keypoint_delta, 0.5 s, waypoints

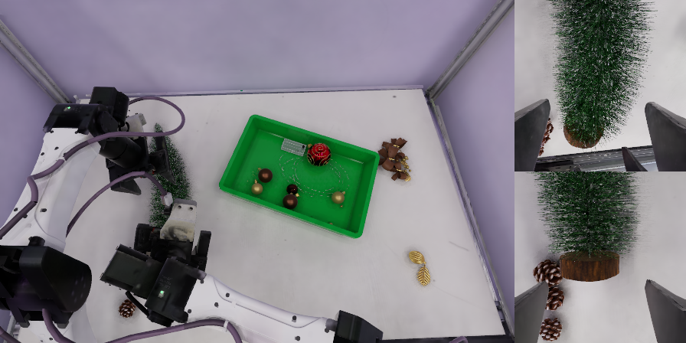R -186 655 104, -20 78 60, 96 28 -4, 87. L -246 645 265, 18 98 10, 95 -20 25, 87. Camera 758, 0 91 41, 100 0 0

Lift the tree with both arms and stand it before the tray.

R491537505490494499497503499 L502512500501499502501501502
